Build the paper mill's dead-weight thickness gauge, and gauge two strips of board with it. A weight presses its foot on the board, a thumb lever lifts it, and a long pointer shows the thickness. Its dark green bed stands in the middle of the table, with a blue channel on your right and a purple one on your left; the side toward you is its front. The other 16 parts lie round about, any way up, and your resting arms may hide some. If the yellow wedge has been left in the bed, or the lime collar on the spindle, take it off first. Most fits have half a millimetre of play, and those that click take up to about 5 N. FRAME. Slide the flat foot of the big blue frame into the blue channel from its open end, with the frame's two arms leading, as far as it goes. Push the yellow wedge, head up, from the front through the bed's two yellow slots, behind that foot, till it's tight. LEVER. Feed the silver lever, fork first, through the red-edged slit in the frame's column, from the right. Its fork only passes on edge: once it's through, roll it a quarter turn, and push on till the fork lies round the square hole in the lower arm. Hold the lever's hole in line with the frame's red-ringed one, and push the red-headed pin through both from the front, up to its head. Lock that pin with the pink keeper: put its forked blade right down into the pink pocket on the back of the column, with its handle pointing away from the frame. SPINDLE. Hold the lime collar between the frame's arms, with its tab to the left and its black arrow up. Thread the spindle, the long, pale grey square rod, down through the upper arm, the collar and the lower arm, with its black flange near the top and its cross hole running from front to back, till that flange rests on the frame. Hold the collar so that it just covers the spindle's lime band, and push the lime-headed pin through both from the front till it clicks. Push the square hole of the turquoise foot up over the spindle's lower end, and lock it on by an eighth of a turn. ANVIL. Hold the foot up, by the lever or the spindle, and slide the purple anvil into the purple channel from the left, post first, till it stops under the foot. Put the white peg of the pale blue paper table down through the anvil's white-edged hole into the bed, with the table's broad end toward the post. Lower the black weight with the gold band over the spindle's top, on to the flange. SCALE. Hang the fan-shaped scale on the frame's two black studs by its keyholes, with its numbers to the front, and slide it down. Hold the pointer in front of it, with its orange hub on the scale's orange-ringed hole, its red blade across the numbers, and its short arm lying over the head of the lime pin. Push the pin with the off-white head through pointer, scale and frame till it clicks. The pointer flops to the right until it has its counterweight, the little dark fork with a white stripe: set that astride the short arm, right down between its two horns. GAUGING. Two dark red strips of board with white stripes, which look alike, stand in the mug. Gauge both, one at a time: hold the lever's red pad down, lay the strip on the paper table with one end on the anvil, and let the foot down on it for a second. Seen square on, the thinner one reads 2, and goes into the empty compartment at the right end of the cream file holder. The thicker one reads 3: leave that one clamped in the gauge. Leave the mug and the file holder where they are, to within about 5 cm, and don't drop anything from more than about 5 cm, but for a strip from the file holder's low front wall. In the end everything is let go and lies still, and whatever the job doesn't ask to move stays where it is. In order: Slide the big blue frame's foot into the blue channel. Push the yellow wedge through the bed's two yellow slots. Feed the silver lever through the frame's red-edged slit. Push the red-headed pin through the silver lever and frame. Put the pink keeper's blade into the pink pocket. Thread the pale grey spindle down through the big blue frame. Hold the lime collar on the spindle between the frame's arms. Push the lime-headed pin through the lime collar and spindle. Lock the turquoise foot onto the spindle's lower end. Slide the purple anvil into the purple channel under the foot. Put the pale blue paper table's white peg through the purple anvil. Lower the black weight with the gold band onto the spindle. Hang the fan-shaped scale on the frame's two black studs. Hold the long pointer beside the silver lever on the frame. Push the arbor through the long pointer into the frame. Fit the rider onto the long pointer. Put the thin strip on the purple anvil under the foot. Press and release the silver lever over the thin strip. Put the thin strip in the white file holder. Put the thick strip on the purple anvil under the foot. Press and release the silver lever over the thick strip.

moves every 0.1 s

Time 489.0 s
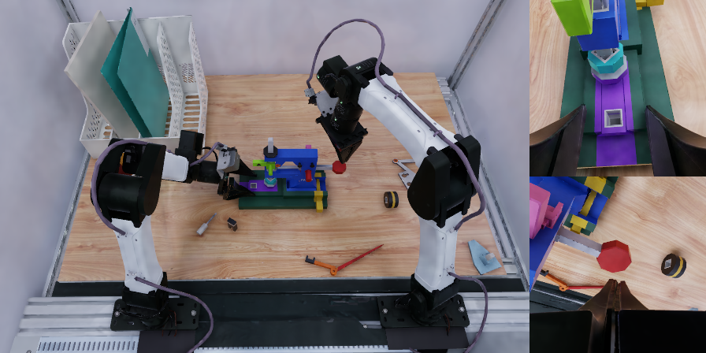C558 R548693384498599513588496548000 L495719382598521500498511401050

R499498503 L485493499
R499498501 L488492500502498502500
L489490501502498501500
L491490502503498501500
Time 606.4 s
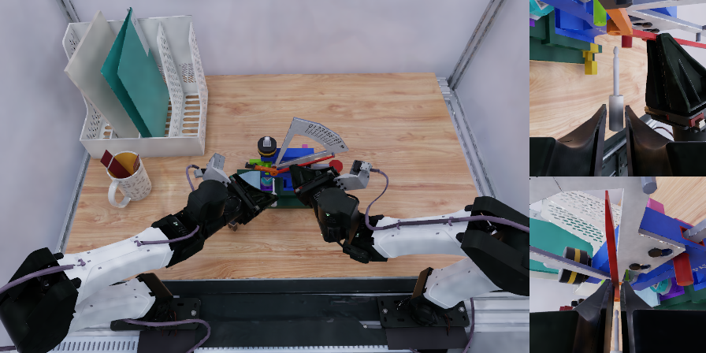C558 R517689375482515597548588495006 L505693362560537571551414500013

L500502500
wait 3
R500501501 L501500502
R499501503499499499495 L502499505501501500490
R499501504 L502499507
R498501505 L502499509
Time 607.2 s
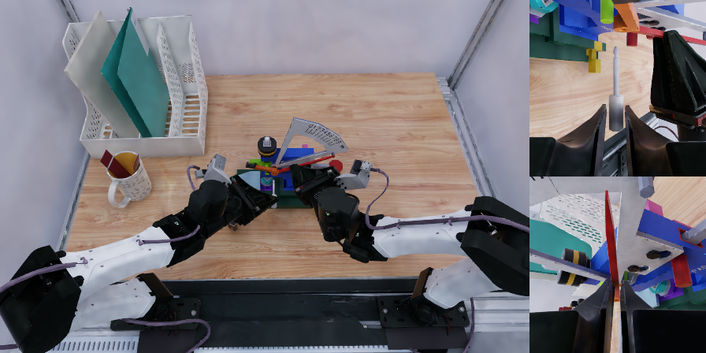C558 R517689376483516597548587494006 L505695362560539570552415502013

R498501505 L501496512
R497500506 L502493513
R497500504 L503491511503500499490
R496499502 L503489508504500499490
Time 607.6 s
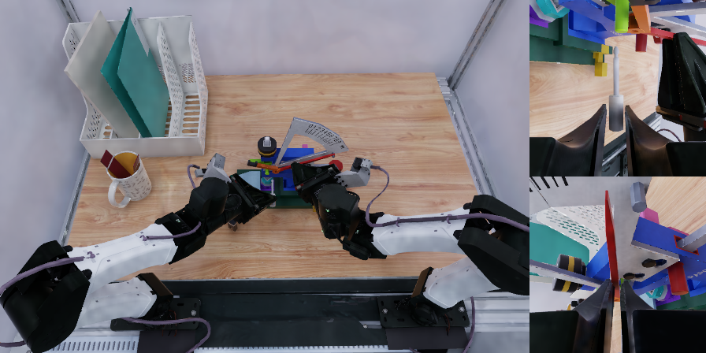C558 R518690377483517597549587494006 L505697364560540569553415504013

R495498500 L504487507504501499490
R495498500 L504486507504501498490
R495498500 L504486507504501498490
R496498500 L503486507504500498490
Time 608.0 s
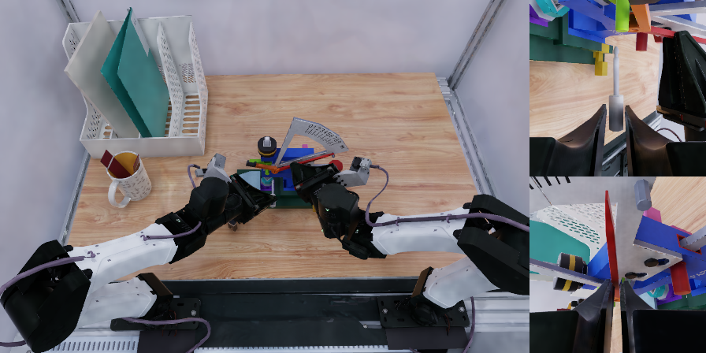C558 R517690377482516597549587494006 L505697364560540569553415504013

R497498500 L503486507505500498490
L503488506504500499490
L502492504
L501497502
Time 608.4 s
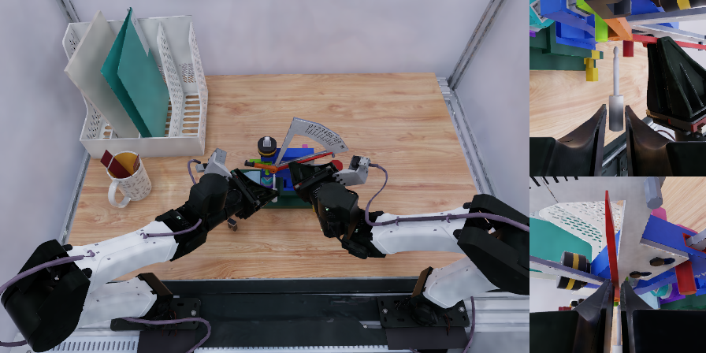C558 R516689377481516597549587495006 L506694366561537570552414500013

hold
L499502500
L499502499
L499502499
L499502499
L499502499
L500502499
L500502499
L499502499
L500502499
R501500500 L499502501
R502500500 L499502502
R502500500 L499502502
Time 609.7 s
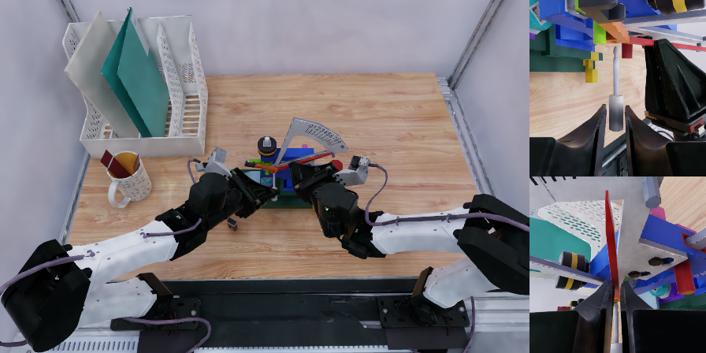C558 R516690377481517597549587495006 L506693366561537571552414500013

R502500500 L500502502
R502500500
hold
hold
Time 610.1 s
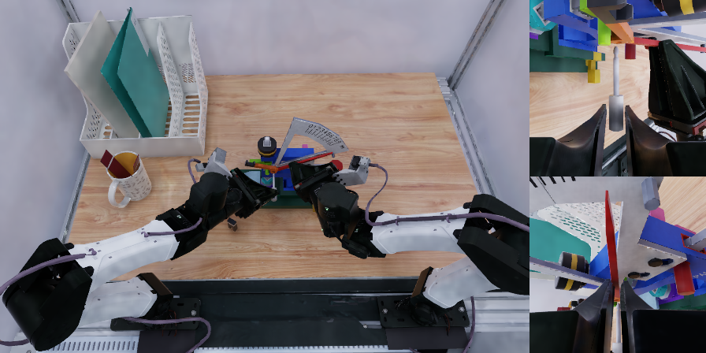C558 R516690377481517597549587494006 L505694366560538570552415501013

L500498501
L500498501
L500498501
L501498500
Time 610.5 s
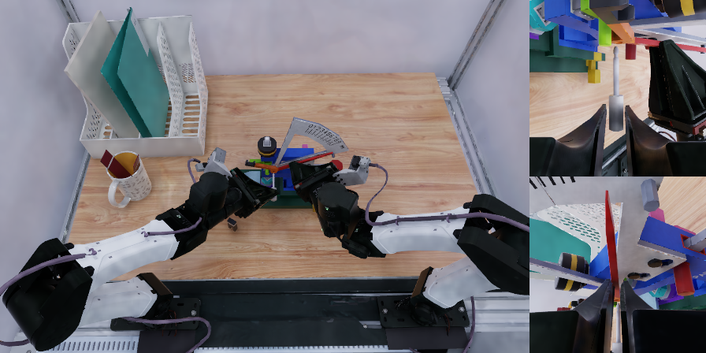C558 R516690377482517597549587494006 L505694366560538570552415501013

L501498500
hold
hold
hold
hold
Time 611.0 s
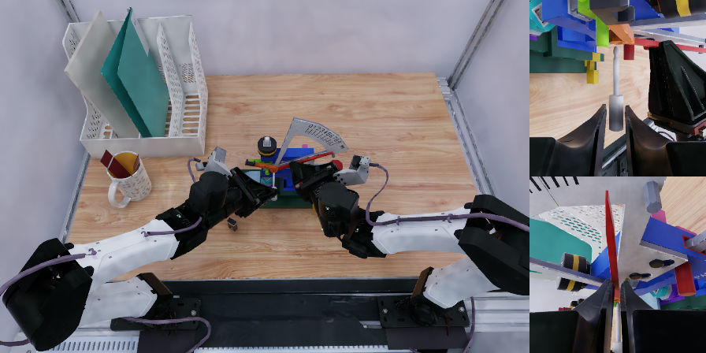C558 R517689377481516597549587495006 L505694367560537570552415501013

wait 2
L501500499
L502500498
L501500500
L500499502
L500499504
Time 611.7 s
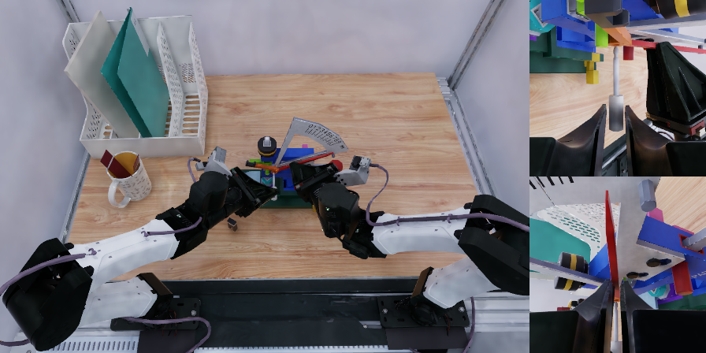C558 R517690377481517597549587494006 L506694367560537570552415500013

L501499505
L500500506
L500501507
L499500509
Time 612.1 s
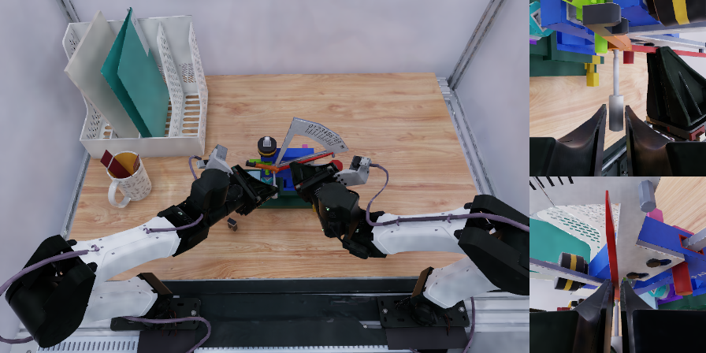C558 R517690377481517597549587494006 L506694368560538570553415501013

L500499509
L500499509
L499499509
L499499507
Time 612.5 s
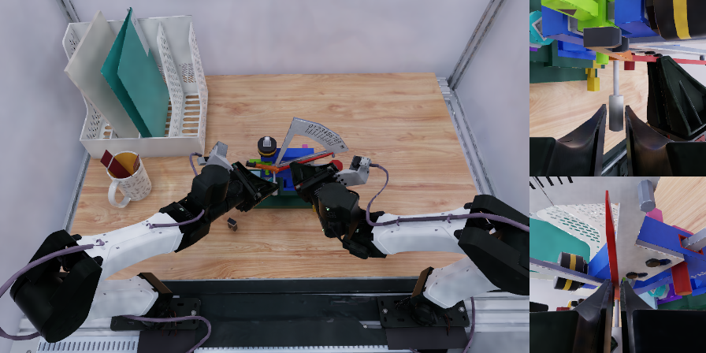C558 R517690377481517597549587494006 L506694370560538570553415501013

L499499505
L499499503
L499499502
L499499502
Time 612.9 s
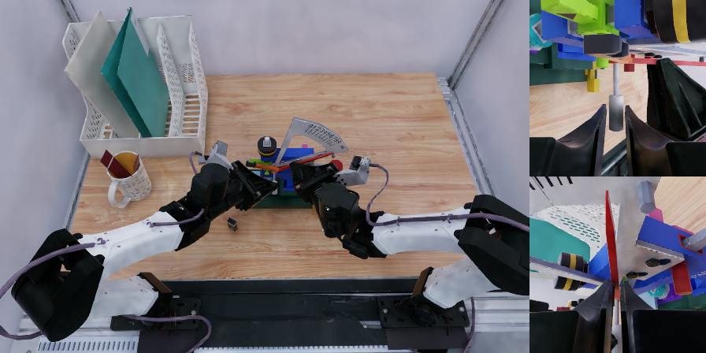C558 R517690377481517597549587495006 L506694371561538570553415501013

L499499502
hold
hold
hold
